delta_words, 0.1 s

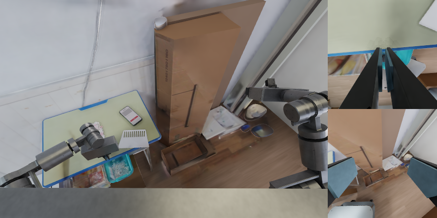R 401 477 467, 0 65 76, 100 2 -2, 82. L -305 811 312, -1 100 -1, 94 1 34, 4. Base. Camera 851, 0 79 62, 100 0 0

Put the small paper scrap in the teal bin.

R right 0 tipaway 0 L right 2 away 1 tipaway 0 close 3
